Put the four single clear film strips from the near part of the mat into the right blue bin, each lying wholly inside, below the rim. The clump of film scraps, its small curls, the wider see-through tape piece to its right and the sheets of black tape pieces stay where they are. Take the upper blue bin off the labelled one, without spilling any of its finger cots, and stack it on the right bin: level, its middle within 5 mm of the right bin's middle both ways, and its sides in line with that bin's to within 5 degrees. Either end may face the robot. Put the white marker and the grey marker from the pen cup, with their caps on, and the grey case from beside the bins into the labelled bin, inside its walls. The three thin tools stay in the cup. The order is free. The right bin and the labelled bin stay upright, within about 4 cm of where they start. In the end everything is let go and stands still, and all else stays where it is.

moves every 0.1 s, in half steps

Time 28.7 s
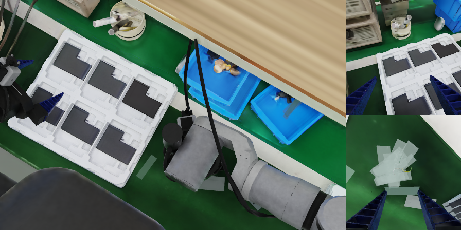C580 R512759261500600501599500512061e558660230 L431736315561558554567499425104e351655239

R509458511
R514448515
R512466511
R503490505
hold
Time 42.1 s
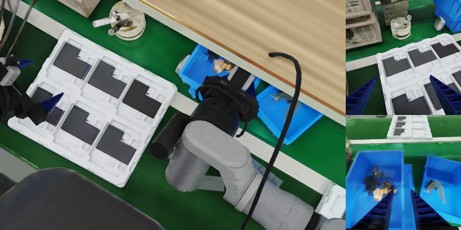C580 R542730312545558567584499445035e557671222 L431736315561558554567499425104e351655239

R532542539
R528536532
R515520519500502500465
R506506506500500500465
R499498503500500500478
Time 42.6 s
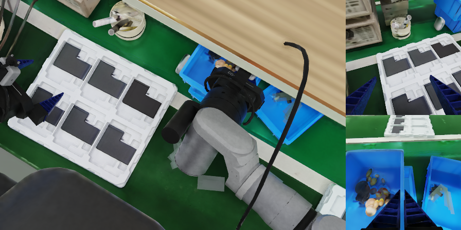C580 R546736317545559567583499444008e554672223 L431736315561558554567499425104e351655239

R501498502500500500494
R503498501500500500494
R502500499502500499494
R502490499
R500482500
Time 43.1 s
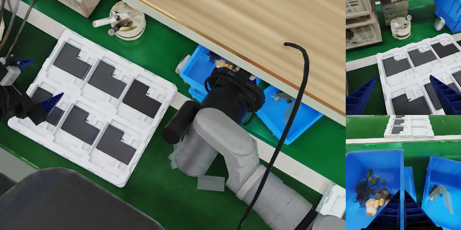C580 R546735317546559567583499444008e555672223 L431736315561558554567499425104e351655239

R498476501
R499472506
R499482503
R499490503
R501496502
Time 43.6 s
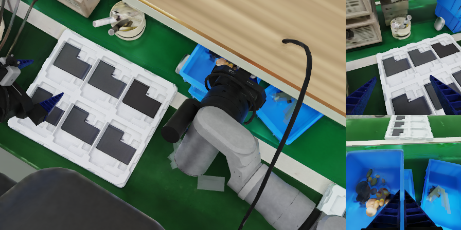C580 R546732317545559567583499444008e556671224 L431736315561558554567499425104e351655239

R501496502
R499496503
R499496503
R499496503
hold
hold
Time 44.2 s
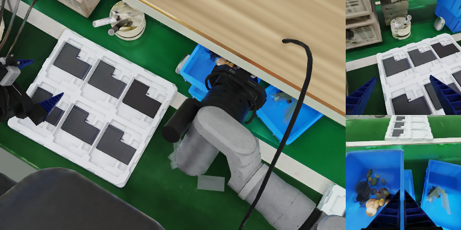C580 R546732317545559567583499444008e556671223 L431736315561558554567499425104e351655239

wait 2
R527500482500506500494
R554500465498512501494
R574504452498518501494
R574504449500518500494
R576502448500518500494
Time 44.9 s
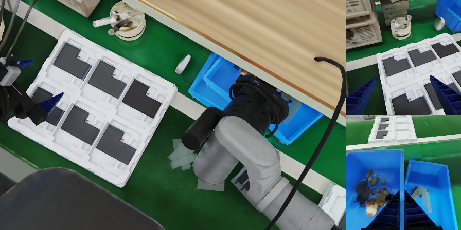C580 R561731308553558561576500435008e562669216 L431736315561558554567499425104e351655239

R577502447498518501494e521502448
R576502448498518501494e518504447
R577504447500518500494
R577504447500518500494
R576504448498518501494
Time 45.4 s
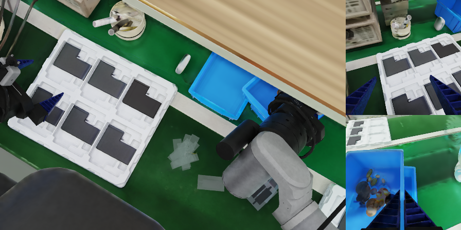C580 R581731295562559552565499424008e566668205 L431736315561558554567499425104e351655239

R552514463498512501494
R532524476500506500494
R514526488
R506524491
R501514497500502500524e492514496
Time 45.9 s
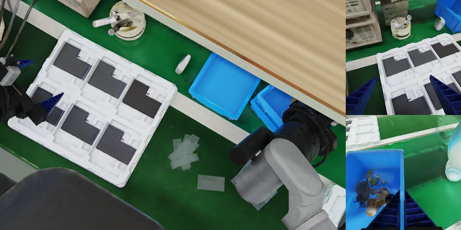C580 R587735291565558549561499421010e567668201 L431736315561558554567499425104e351655239

R498510497499500503524e494512494
R499506496498500501518
R499506496
R499506496
R499506496
R499506496
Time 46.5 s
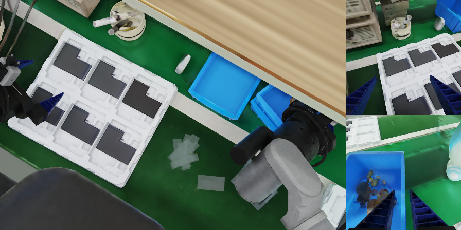C580 R587735291564558550561500421030e567669201 L431736315561558554567499425104e351655239

R501504497
hold
hold
hold
R482482488 L503494498487490492460
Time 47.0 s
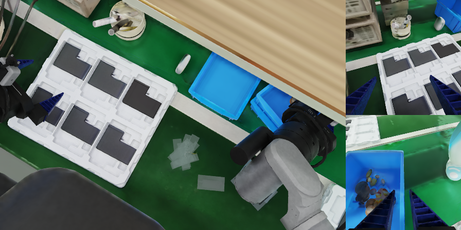C580 R586735290565559549561499421030e567669200 L431736315561558554568497427097e351655239

R467462476 L505490497475478480460
R438452457 L508484495466472474460
R420450440 L507484493462468472466
R400468420499492503500 L508482495462466472478
R396484408499484503500e489522433 L508482495460466471491
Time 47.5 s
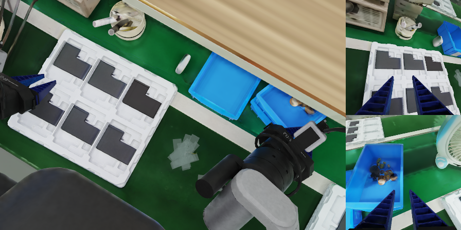C580 R571725278564558550562499422030e568669195 L432733313560560552579463451038e351654238

R414504394496464508500e509480382 L511482498461466470500
R434516385492448510500 L512482500461466470500
R459514398492450505500 L514482503461466470500
R465514418493458507500 L517482508461466470500
R484506458498478504500 L520484513461466470500
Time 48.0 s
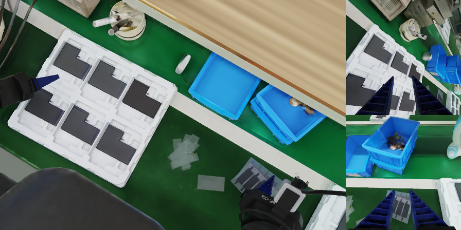C580 R556728253537564567587500451030e572651167 L436729313562563548571429502037e353657237

R495506482 L524486518461466470500
L526488526461466470500
L528490532461466470500
L534490540461466470500
L537492545461466470500
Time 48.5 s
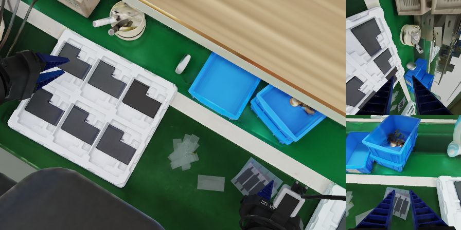C580 R556728252536564568588500453030e572649166 L444727320564563544542423549037e358669240

L540492550463466469500
L541494552461466470500
L546500556461466470500
L552504561463466469500
L552516550474476479500
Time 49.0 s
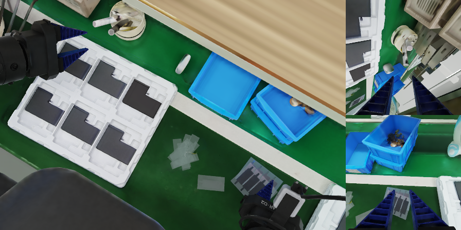C580 R556728252536564568588500453030e572649166 L455727333567560543503440580037e369683249

L550526539486488490500
L531520518493496497500
L511506505
hold
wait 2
L510512508
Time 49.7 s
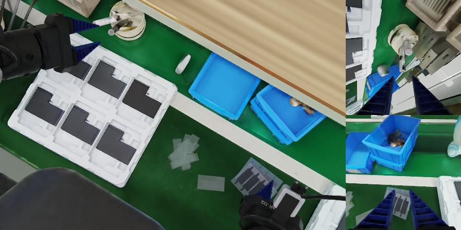C580 R556728252536564568588500453030e572649166 L460730337567561543499443582037e375688254

L517524515499502498500
L526534521
L530538524
L532532520
L527524516
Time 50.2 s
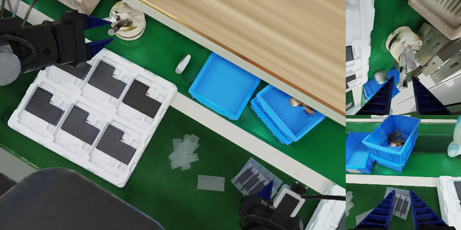C580 R556728252536564568588500453030e572649166 L467738342568560542499444583037e380691259

L515512509500502500469
L506504501500502500469
L500502500500500500483
L500500500500500500493
L500500500500500500493
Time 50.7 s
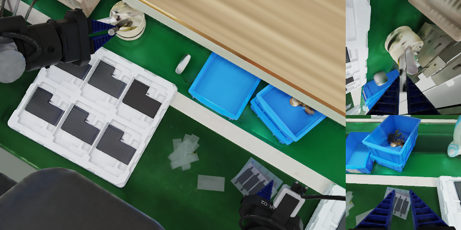C580 R556728252536564568588500453030e572649166 L468738343568560541499444583014e381691260

L500500500500500500493
L494482487
L491464475
L484444465
L481434457
L481438460
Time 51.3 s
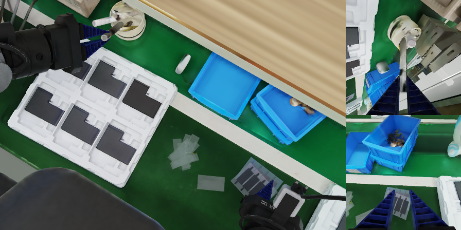C580 R556728252536564568588500453030e572649166 L465727335568560541499444583014e376689255

L484448465
L491470482
L495490496
hold
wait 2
L524502494514514510490
